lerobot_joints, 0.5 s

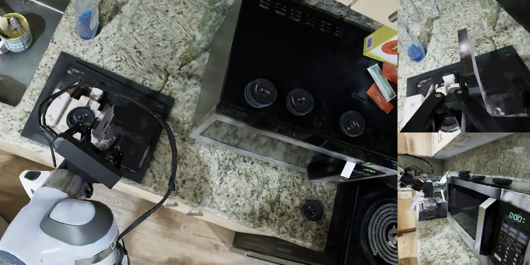R joints 30 11 -1 -121 -83 134 -45, 638 209 180, 75 -39 -53, -57 -79 -22, 57. Camera 452 208 1006, 21 -25 -95, -5 -97 24
{"j1.pos": 30.0, "j2.pos": 10.6, "j3.pos": -0.8, "j4.pos": -120.7, "j5.pos": -83.1, "j6.pos": 134.4, "j7.pos": -44.7, "grip.pos": 65}

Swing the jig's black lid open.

{"j1.pos": 27.0, "j2.pos": 8.9, "j3.pos": -3.5, "j4.pos": -131.2, "j5.pos": -98.3, "j6.pos": 139.0, "j7.pos": 16.5, "grip.pos": 65}
